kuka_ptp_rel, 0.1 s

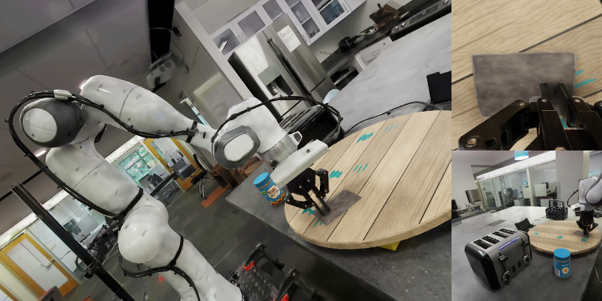R joints -9 -6 -16 -156 -11 151 -87, 362 -171 71, -2 -6 -100, -94 33 0, 15. Camera 112 -680 432, 27 95 -15, 72 -30 -62

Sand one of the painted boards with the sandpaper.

PTP_REL {A1 -0.35, A2 -0.64, A3 -0.19, A4 -0.69, A5 -0.49, A6 0.06, A7 -0.06}
GRIP(14.5)
